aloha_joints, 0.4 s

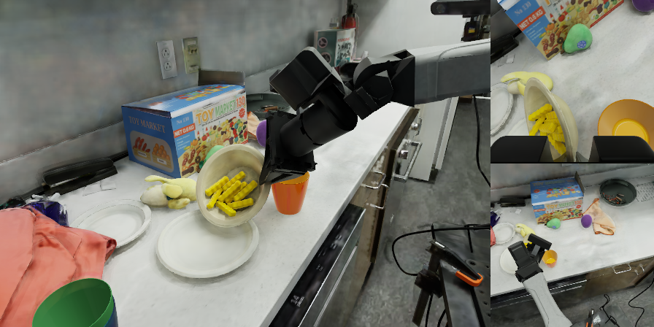R joints 7 113 103 -34 26 50, 533 19 98, 70 -35 -62, -66 -66 -36, 8. Camera 369 464 373, 37 -81 -45, -92 -39 -4
[0.116, 1.977, 1.806, -0.590, 0.446, 0.871, 0.11]

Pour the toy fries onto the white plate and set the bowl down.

[0.207, 2.029, 1.909, -0.587, 0.711, 0.696, 0.07]
